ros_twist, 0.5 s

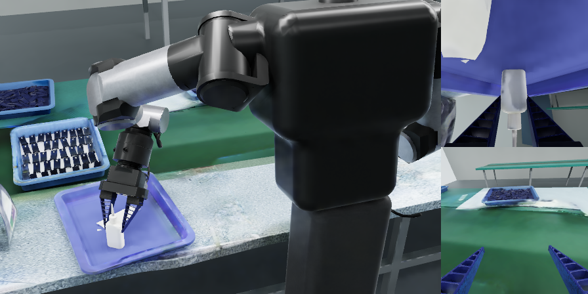R 541 -212 139, 95 15 -27, 15 -99 -3, 103. L 195 430 56, -53 37 -77, -57 -82 0, 41. Camera -875 506 888, 82 -26 -50, -30 -95 0

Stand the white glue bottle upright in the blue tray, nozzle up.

right_twist: {linear: {x: 0.000, y: 0.000, z: 0.000}, angular: {x: 0.00, y: 0.00, z: 0.00}}
right_gripper: {position: 0.103}
left_twist: {linear: {x: 0.001, y: 0.001, z: 0.000}, angular: {x: 0.00, y: 0.01, z: 0.00}}
left_gripper: {position: 0.066}
